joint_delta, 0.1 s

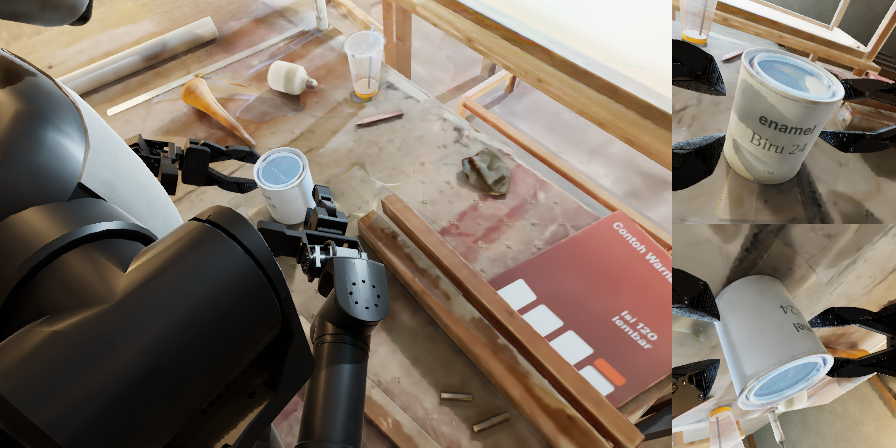R joints 11 -19 28 -103 55 -12 26, 360 52 58, 53 72 -45, 65 1 76, 38. L joints 25 21 13 -101 -47 -40 -34, 358 192 63, 60 -61 -51, -64 1 -77, 38. Camera 22 -374 769, 37 41 -83, 59 -80 -13

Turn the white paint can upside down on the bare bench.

R498501507500501503498499 L503497496492498506500498
